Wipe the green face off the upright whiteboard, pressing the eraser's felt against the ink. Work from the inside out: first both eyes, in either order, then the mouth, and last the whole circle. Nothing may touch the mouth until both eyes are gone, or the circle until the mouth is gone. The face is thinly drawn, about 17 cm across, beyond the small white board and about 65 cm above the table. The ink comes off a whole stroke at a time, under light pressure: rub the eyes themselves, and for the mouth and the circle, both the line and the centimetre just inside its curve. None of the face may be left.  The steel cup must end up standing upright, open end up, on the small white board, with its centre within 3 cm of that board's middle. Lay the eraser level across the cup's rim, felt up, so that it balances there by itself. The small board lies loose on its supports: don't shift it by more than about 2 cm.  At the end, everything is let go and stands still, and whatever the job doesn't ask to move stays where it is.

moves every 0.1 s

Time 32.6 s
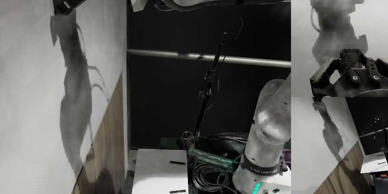C536 R449564431421560512484499401050e612565420

R500500500500500500490
hold
hold
hold
hold
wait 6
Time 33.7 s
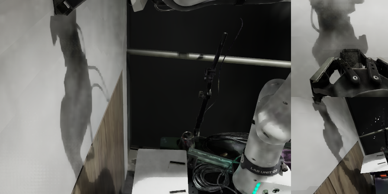C536 R449564431421560512484499401050e612565420

hold
R506500499
R512500498
R517506500500502500490
R521512502500504500490
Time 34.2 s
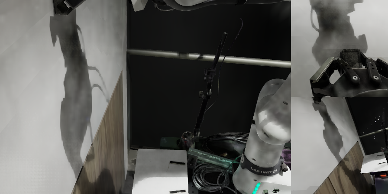C536 R449563430421560512484498401050e613565420

R528531507500509499490
R534547512501513499490
R541565517501519499490
R546577521502523500490
R550584525502525500490
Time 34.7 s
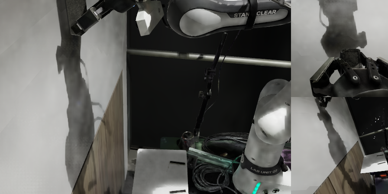C536 R457580432425563523468496405050e620569414

R552587528503526501490
R553586531503527501490
R553585534503528501490
R553584535503528501490
R552582536504528502490
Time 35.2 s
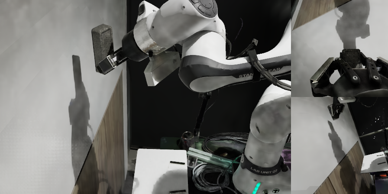C536 R470612438437565542442496419050e628578399

R550581537504528502490
R549579538504528502490
R547579539504526502490
R545579540504525501490
R541580539504525501490
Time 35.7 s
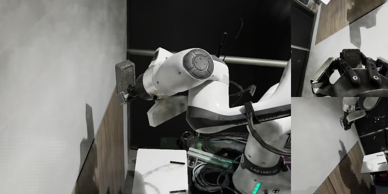C536 R483643446453566559421497439050e628587386

R537580539504526501490
R535579538505528501490
R534578539505529500490
R534578538504529500490
R534579537503529499490
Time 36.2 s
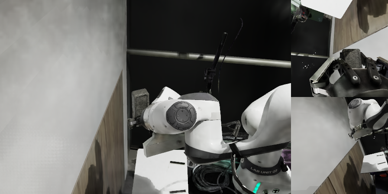C536 R494673454474564572406499466050e616593374

R534581536502529499490
R534582534502530498490
R532582531501530498490
R531582530501530498490
R530575528500528498490
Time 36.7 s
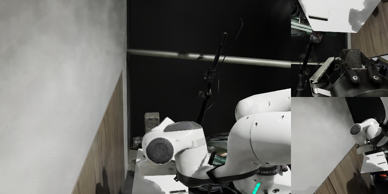C536 R503703462498563578400500498050e593598366

R529569527500526498490
R525554524501521498490
R521542522502517498490
R517530519503511498490
R514523517504508497490
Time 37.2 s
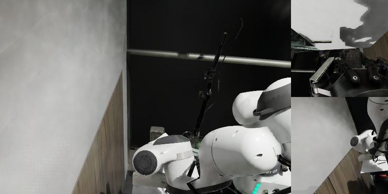C536 R507721465513565575401501516050e574603365

R513515517504506497490
R513509517504505498490
R513505518504505498490
R513503518504505498490
R513503518504505498490
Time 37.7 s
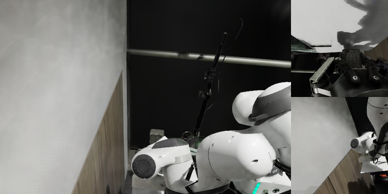C536 R507723465514565575401501517050e572606365

R514503518504505498490
R512503516503504498490
R508501512503502498490
R504500506
hold
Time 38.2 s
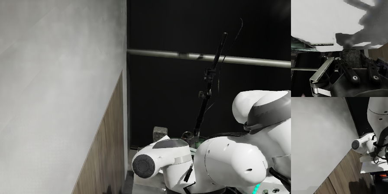C536 R511724470518561577402501521050e570610363

R499500498
R499499497
R499499497
R500499498
R501499498
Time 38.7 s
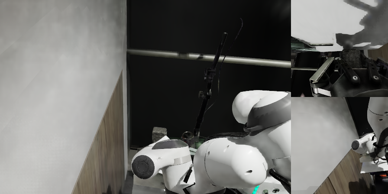C536 R510724470518561577402502521050e570610363

R501499498
R501499498
R501499498
R501499498
hold
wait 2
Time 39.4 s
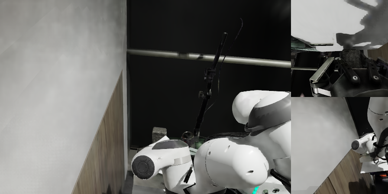C536 R510724469517561577402502520050e571610363

hold
hold
hold
R502500501
hold
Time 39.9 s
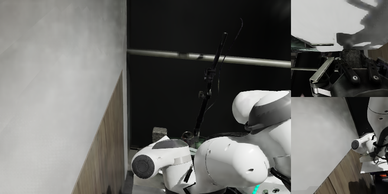C536 R511724469518562577402502521050e571609363

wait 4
R499503500
R499505500
R499507500
R499509500
R499511501
R498512501
R497512502
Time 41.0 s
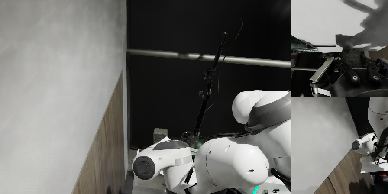C536 R512725469518562576402503521050e571609363

R496512503
R495513503
R494513503
R494513503
R494513503
R494513503
R494513503
R494513503
R494513503
R494513503
R494513503
R494513503
R494515503
R494515503
R500500500500500500490
hold
R500499500
hold
R500499500500500500538
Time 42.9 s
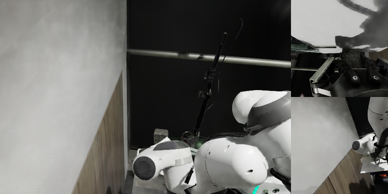C536 R512726469519562576402504521050e571610363

R501500499500500500538
R501500499500500500538
R501500499500500500529
R501500500500500500520
R500500500500500500510
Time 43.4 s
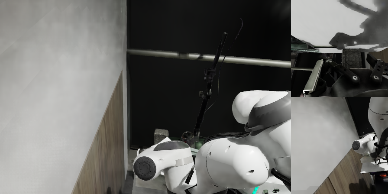C536 R512726468518562576402504521087e571609363

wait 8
R498495494
R497490488
R496487484
R495487481
R497485482495497499500
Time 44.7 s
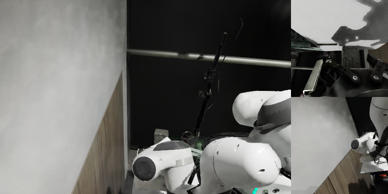C536 R511722465518562576402503520088e576607363

R500484485491495498500
R505478487484491497500
R511473487479489495500
R513471487473486494500
R515472485470484493500
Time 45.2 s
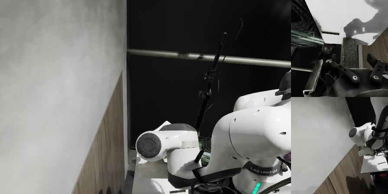C536 R511710461513574566401511507088e585593371

R517475486468483493500
R517478487468483492500
R516480492469483492500
R514478496470483491500
R510476506471483491500
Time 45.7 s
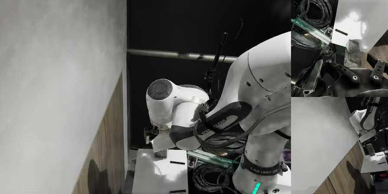C536 R517700459511593535404519480088e597573393

R507473514472483493500
R504475524472483495500
R501476530471483496500
R500484537471484497500
R500490542470485497500
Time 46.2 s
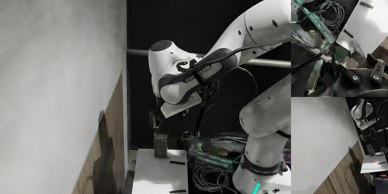C536 R521692468514599501412513453088e596566411

R503501546470485496500
R507509549471485494500
R512519546472485491500
R515526542472484488500
R520532536474484485500
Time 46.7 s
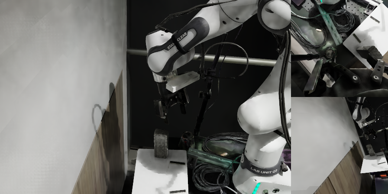C536 R528697482526592470424500435088e583564440

R522536532476484483500
R526541528478484480500
R528543526480484478500
R528543523484485478500
R526542521487486479500
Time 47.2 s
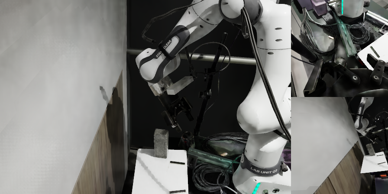C536 R541712488555570454439496421088e570576471

R520536518491488482500
R514529516494490485500
R506520515498493490500
R501513515501495494500
R497504515504497497500
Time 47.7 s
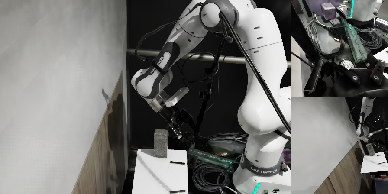C536 R547724488568556453446495416088e562589485

R497498515505498498500
R497494514505498498500
R497494514505498498500
R498494513505498498500
R498495513505499499500
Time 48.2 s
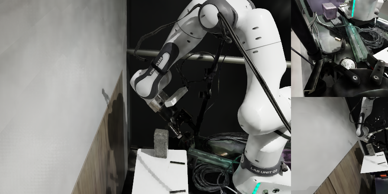C536 R547724490569556454447496415088e561590485

R498496510505499499500
R499496506504500499500
R500497503503500499500
R500497501
R501497500
